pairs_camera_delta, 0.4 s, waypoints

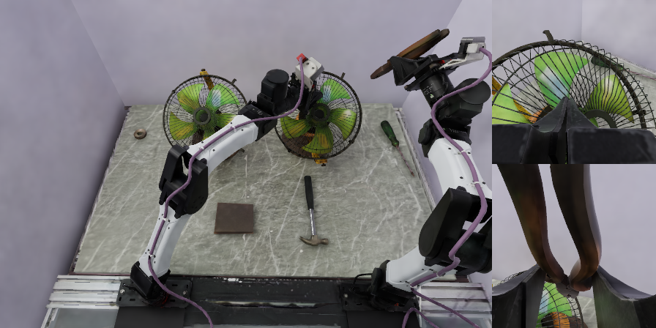R 393 -263 725, -29 -92 26, 92 -19 35, 46. L 215 -205 853, 84 -43 34, 54 69 -48, 0. Camera 872, -3 -57 -82

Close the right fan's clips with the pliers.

R: position x=-39 y=-48 z=+32 rotation rx=-3.6 ry=+5.5 rz=-13.5 grip=-46 | L: position x=+1 y=+19 z=+23 rotation rx=-3.8 ry=-2.7 rz=+2.0
